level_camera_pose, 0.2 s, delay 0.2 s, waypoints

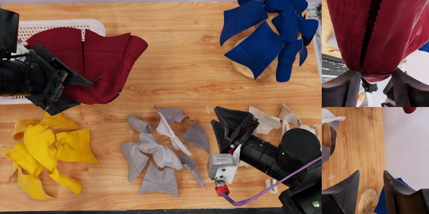R 123 584 144, -78 32 54, 5 -83 56, 38. L -172 519 188, 31 89 33, 55 -45 71, 45. Camera 823, 0 96 28, 100 0 0
R531646286422532554505417556038 L457630297531589533555455571045

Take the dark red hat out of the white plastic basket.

R506632302403511519492402515038 L462626296536586537559449562000
